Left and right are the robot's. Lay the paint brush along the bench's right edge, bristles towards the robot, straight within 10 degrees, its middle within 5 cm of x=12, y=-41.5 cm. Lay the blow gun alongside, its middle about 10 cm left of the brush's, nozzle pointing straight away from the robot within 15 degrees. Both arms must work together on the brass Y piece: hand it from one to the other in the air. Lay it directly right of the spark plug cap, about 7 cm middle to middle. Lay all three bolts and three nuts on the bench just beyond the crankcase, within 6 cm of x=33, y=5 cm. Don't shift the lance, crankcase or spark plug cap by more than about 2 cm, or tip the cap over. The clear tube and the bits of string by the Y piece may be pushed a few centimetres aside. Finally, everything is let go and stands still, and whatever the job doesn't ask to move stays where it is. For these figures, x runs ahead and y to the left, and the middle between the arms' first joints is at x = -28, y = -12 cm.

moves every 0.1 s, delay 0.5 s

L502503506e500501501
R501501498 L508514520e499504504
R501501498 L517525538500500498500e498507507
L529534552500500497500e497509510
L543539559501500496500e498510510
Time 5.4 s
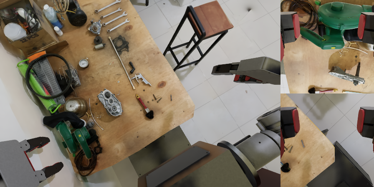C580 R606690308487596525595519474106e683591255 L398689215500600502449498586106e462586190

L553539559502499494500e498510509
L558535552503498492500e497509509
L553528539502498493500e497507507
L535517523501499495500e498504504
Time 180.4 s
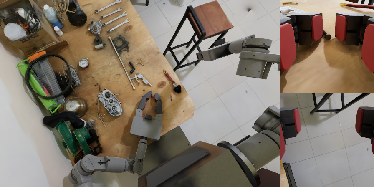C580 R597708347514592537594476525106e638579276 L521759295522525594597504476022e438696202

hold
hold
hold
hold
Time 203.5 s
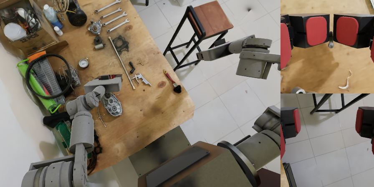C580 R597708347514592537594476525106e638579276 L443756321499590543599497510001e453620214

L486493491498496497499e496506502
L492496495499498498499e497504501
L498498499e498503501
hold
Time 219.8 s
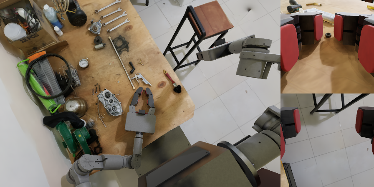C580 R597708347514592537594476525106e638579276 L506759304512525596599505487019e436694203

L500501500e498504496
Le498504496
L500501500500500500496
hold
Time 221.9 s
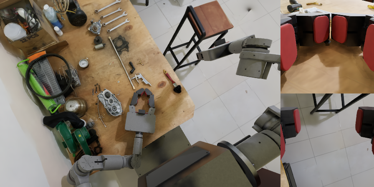C580 R597708347514592537594476525106e638579276 L506759304512525596599505486008e436695202

L499499498
L500499497
hold
L500500499
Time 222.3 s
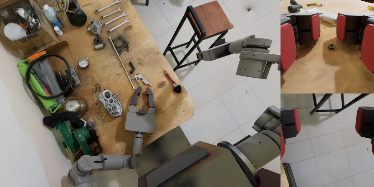C580 R597708347514592537594476525106e638579276 L506759304512525596599505487040e435695202

L499500499500500500506
hold
L500500499
L500501500
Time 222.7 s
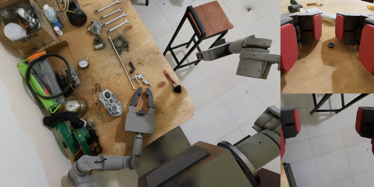C580 R597708347514592537594476525106e638579276 L506759303512525596599505487032e435695202

hold
hold
hold
hold
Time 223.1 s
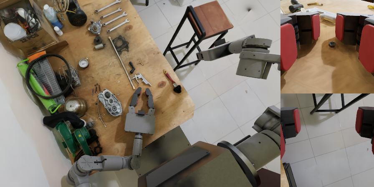C580 R597708347514592537594476525106e638579276 L506759303512525596599505487033e435695201

hold
hold
hold
hold
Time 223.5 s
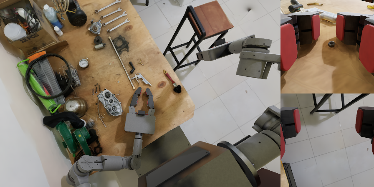C580 R597708347514592537594476525106e638579276 L506759303512525596599505487039e435695201

hold
L500499499
L500498499
L500498498
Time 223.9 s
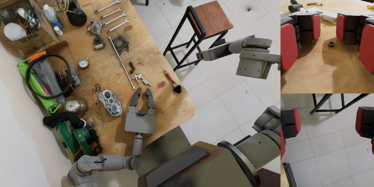C580 R597708347514592537594476525106e638579276 L506759303512525596599505487038e435695201

L500499498
L500499498
L500499498
L500499498
L500499498
L500499498
L500499498
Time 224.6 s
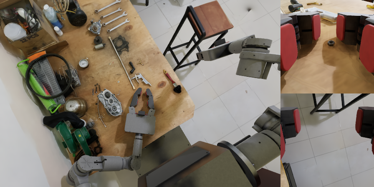C580 R597708347514592537594476525106e638579276 L506759302512525596599505486038e435695201

L500499498
L500499498
L500499497
L500499497
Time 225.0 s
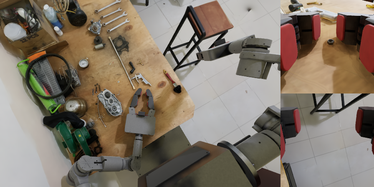C580 R597708347514592537594476525106e638579276 L506759301512525596599505486038e435695201

L500499498
L500499498
L500499498
L500499498
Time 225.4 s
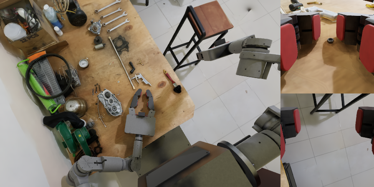C580 R597708347514592537594476525106e638579276 L506759300512525596599505487038e435696201

L500500498
L500500498
L500499498
L500499498
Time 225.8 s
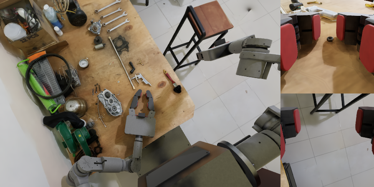C580 R597708347514592537594476525106e638579276 L506759299512525596599505487038e435696201

L500499497
L500499497
hold
L500499499
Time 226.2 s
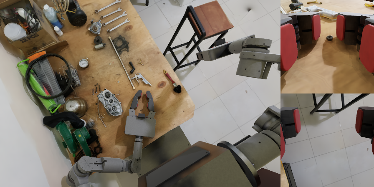C580 R597708347514592537594476525106e638579276 L506759298512525596599505486038e435696200

L500500498
L500500498
hold
L500500499
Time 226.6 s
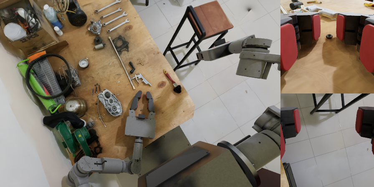C580 R597708347514592537594476525106e638579276 L506759297512525596599505486038e435697200

L500501500
hold
hold
hold
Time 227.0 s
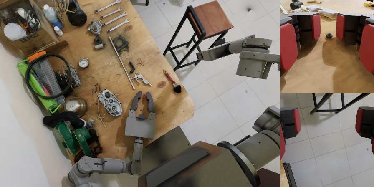C580 R597708347514592537594476525106e638579276 L506759296512525596599505487038e435697200

hold
L500500498
L500500497
hold
L501500499500500500495
L500500500500500500495
L500501500500500500493
L500501500500500500493
L500500500500500500493
L501501500500500500495
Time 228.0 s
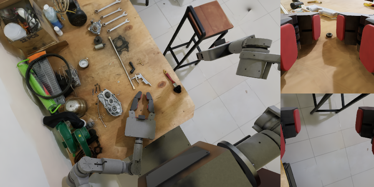C580 R597708347514592537594476525106e638579276 L506759296512525596599505487032e435697200

L500501500500500500494
L500501500500500499494
hold
L501500500500500500495
